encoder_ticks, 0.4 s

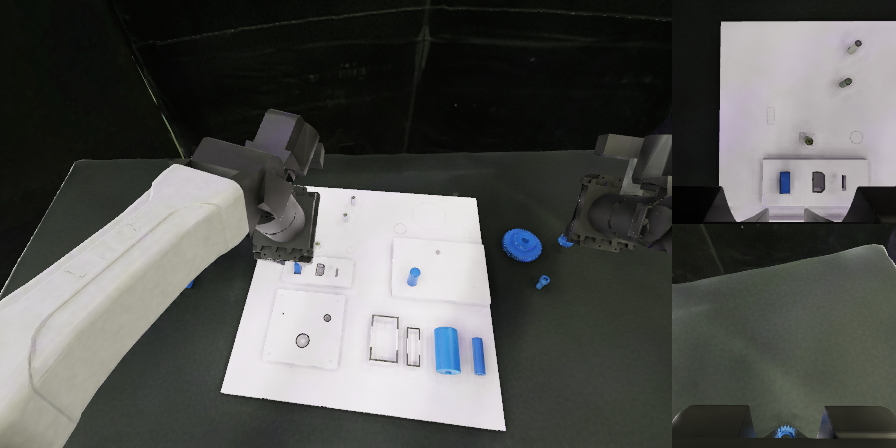R joints -19 112 75 -10 0 0, 457 -411 44, 64 -23 -73, -33 -94 1, 12. L joints -26 129 114 -54 -5 -14, 439 43 65, 36 -8 -93, -20 -98 1, 30. Camera 182 -21 533, 57 -1 -82, -7 -100 -4
1827,3318,2902,1932,2050,2047,12,1756,3510,3344,1432,1993,1894,30

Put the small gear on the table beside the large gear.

1829,3325,2892,1949,2050,2048,0,1759,3536,3355,1451,1994,1898,30
